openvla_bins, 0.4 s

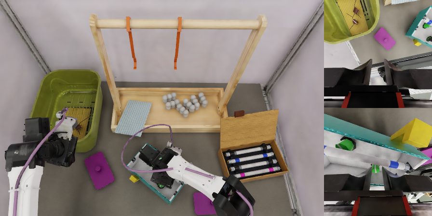R 2 310 954, 5 41 91, 93 31 -20, 34. L -337 175 820, 10 10 99, 97 23 -12, 40. Camera 1050, 1 -50 -86

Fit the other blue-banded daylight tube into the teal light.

127 122 123 129 127 128 99 128 128 128 128 128 128 114
